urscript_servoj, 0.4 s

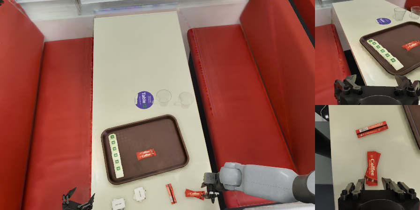R joints 70 47 -137 122 61 -19 -21, 323 -189 63, 0 23 -97, 100 4 1, 39. L joints 117 -70 -71 -136 -23 32 31, 293 337 125, 79 -20 -59, -25 -97 -1, 89. Camera 61 -6 1308, 50 3 -87, 4 -100 -1
servoj([1.2134, 0.8179, -2.3851, 2.1354, 1.0674, -0.3317, -0.3735]) # right
rq_move(144) # right
servoj([2.0469, -1.2164, -1.2471, -2.3668, -0.4037, 0.5617, 0.5391]) # left
rq_move(0) # left

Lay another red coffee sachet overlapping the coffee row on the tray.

servoj([1.0785, 0.8798, -2.2980, 2.1113, 1.1136, -0.3552, -0.2919]) # right
rq_move(142) # right
